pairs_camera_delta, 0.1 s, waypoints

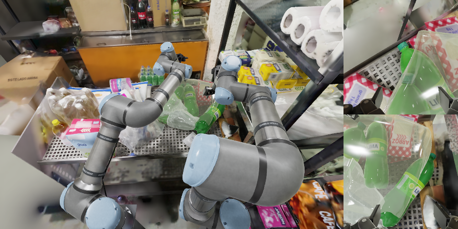R 248 -100 961, 2 35 94, 100 1 -2, 88. L 66 -250 1232, 31 47 83, 84 27 -47, 87. Camera 940, -2 -65 -76

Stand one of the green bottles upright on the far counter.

R: position x=+0 y=+0 z=+0 | L: position x=+2 y=+4 z=+5 rotation rx=-0.1 ry=-0.1 rz=-0.1 grip=-39
